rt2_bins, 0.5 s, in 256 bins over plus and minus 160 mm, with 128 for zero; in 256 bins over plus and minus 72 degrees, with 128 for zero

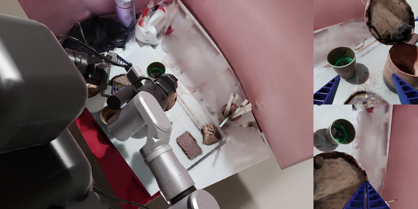R 393 37 194, 58 33 -74, 78 5 63, 4. L 318 145 110, 69 -63 -34, -67 -74 0, 83. Camera 124 -250 1208, 19 24 -95, 81 -58 1

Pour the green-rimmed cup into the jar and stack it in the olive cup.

0 106 145 140 120 100 151 255 168 134 128 128 128 145 47
